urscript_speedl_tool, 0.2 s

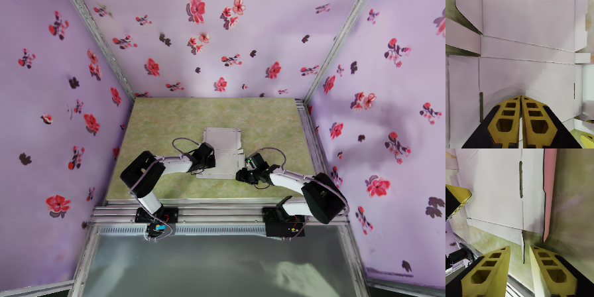R 97 932 349, -55 82 17, 83 56 -3, 26. L -51 936 447, 37 84 41, 92 -38 -4, 0. Camera 951, 1 87 50, 100 -1 0

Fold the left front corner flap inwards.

speedl(in_tool([0.000, -0.006, -0.001, 0.05, 0.01, -0.05]), a=5) # right
rq_move(128) # right
speedl(in_tool([0.002, -0.003, 0.000, 0.00, 0.00, 0.00]), a=5) # left
rq_move(255) # left
